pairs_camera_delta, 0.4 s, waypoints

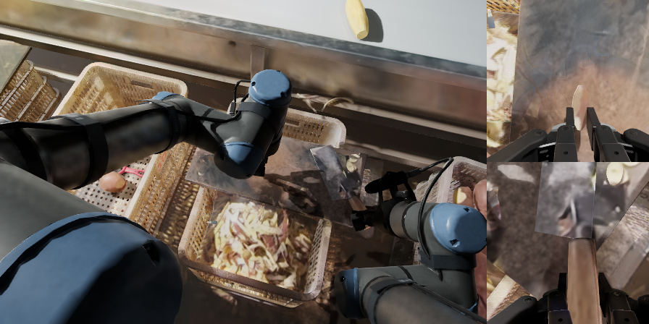R 298 127 782, -13 7 99, 94 -31 15, 29. L 42 10 818, -3 45 89, 14 -88 45, 14. Camera 1053, -1 -47 -88

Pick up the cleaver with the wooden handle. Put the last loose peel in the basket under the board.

R: grip=-29 | L: position x=-26 y=+85 z=-46 rotation rx=+1.7 ry=+10.6 rz=+28.6 grip=-14
